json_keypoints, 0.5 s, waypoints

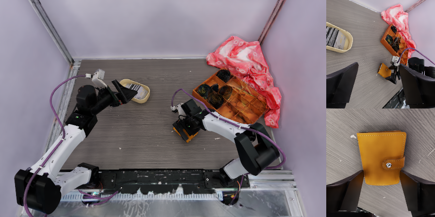R 229 -145 27, 25 25 -93, 65 -76 -3, 77. L 322 133 252, 78 -58 -25, -29 -67 68, 89. Camera -158 -29 966, 49 1 -87, -1 -100 -2
{"right": {"points": [198.3, -175.4, 139.1, 196.8, -108.5, 28.2, 260.4, -182.0, 25.6]}, "left": {"points": [228.2, 202.2, 281.1, 305.9, 96.0, 288.7, 337.1, 169.4, 214.5]}}

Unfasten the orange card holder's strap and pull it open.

{"right": {"points": [217.2, -125.8, 150.3, 254.5, -72.6, 39.6, 272.1, -161.8, 40.0]}, "left": {"points": [228.2, 202.2, 281.1, 305.8, 96.0, 288.8, 337.1, 169.4, 214.6]}}
